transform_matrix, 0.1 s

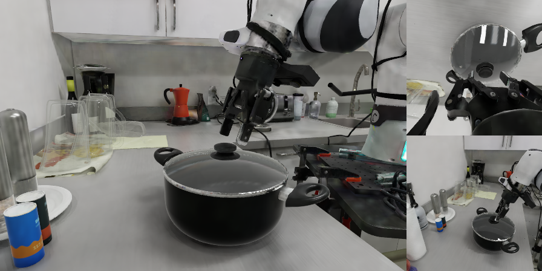R 430 224 167, 30 16 -94, -43 90 1, 75. Camera 427 687 282, 13 -96 -23, -99 -13 0
matrix: -0.849 -0.435 0.301 0.430 -0.406 0.900 0.157 0.224 -0.339 0.011 -0.941 0.167; gripper: 0.075

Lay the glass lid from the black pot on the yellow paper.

matrix: -0.851 -0.431 0.300 0.441 -0.404 0.903 0.149 0.230 -0.335 0.006 -0.942 0.154; gripper: 0.074
